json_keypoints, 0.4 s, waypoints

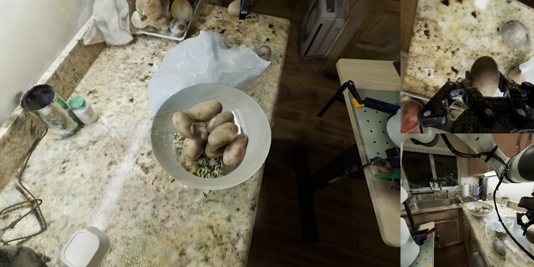R 536 -326 130, 0 -3 -100, -13 99 -2, 50. Camera 615 361 585, 4 -46 -89, -100 -7 -1
{"arm": {"points": [536.4, -323.1, 250.1, 540.7, -360.6, 131.0, 531.6, -291.7, 129.3]}}

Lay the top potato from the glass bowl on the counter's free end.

{"arm": {"points": [528.2, -427.6, 228.6, 525.9, -442.9, 108.7, 529.1, -413.2, 108.6]}}
